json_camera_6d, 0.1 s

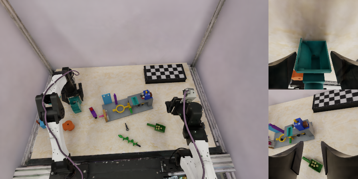R 204 72 863, -26 -59 76, 94 3 34, 46. L -410 75 1089, -2 51 86, 95 -26 17, 89. Camera 983, 0 -56 -83
{"right": {"position": [0.204, 0.072, 0.863], "rotation": [0.227, -0.804, -0.549, 0.940, 0.033, 0.341], "gripper": 0.046}, "left": {"position": [-0.410, 0.075, 1.089], "rotation": [-0.313, -0.818, 0.482, 0.950, -0.261, 0.174], "gripper": 0.089}}

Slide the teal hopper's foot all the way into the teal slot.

{"right": {"position": [0.204, 0.072, 0.863], "rotation": [0.227, -0.805, -0.549, 0.940, 0.033, 0.341], "gripper": 0.047}, "left": {"position": [-0.410, 0.078, 1.091], "rotation": [-0.317, -0.811, 0.491, 0.948, -0.265, 0.174], "gripper": 0.090}}
